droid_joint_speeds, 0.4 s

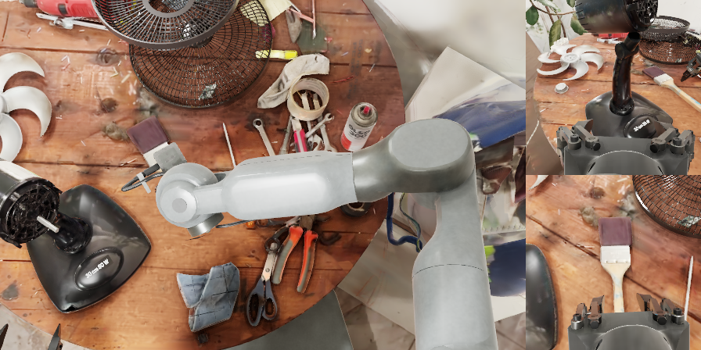R joints 11 68 -70 93 131 -20 62, 507 38 80, 36 12 -92, 29 -96 -1, 50. L joints 117 -70 -72 -136 -24 32 32, 291 322 202, 78 -24 -58, -27 -96 3, 89. Camera 162 -40 1202, 27 -8 -96, -28 -96 0

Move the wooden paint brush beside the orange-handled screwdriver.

[-0.02, 0.03, -0.02, -0.06, -0.03, 0.00, -0.04, 0.45, 0.00, 0.00, 0.00, 0.00, 0.00, 0.00, 0.00, 0.00]
